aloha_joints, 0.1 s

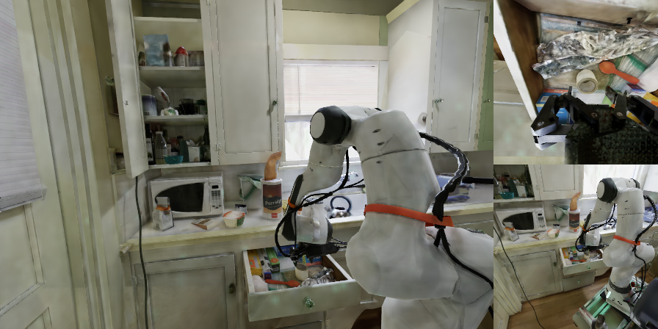R joints -30 20 10 -150 20 186 -23, 439 -189 -119, 25 -8 -97, 32 95 0, 78. Camera -92 417 440, 86 -51 -10, -51 -86 -4
[-0.522, 0.353, 0.171, -2.620, 0.341, 3.246, -0.398, 0.89]

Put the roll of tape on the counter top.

[-0.536, 0.453, 0.185, -2.580, 0.333, 3.307, -0.402, 0.89]
